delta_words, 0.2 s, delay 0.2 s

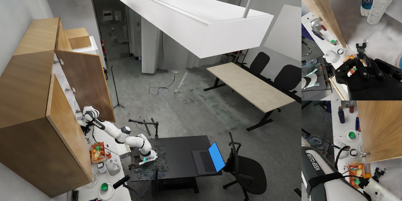R -762 1459 1029, -19 82 -53, -94 1 35, 24. Camera 2001, 0 67 74, 100 0 0

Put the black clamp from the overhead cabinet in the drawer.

R left 8 up 15 near 3 tipnear 3 cw 1 tipleft 2
